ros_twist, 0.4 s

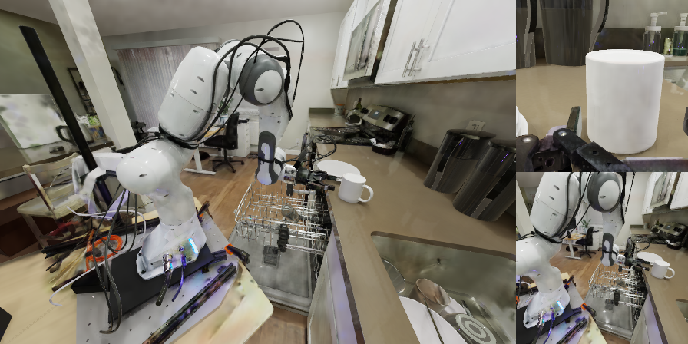R 580 -221 53, 44 -90 1, -90 -44 -1, 84. Camera -41 -497 405, 54 72 -45, 80 -60 0

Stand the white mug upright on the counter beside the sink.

twist: {linear: {x: 0.021, y: -0.045, z: 0.001}, angular: {x: 0.00, y: 0.00, z: 0.00}}
gripper: {position: 0.084}
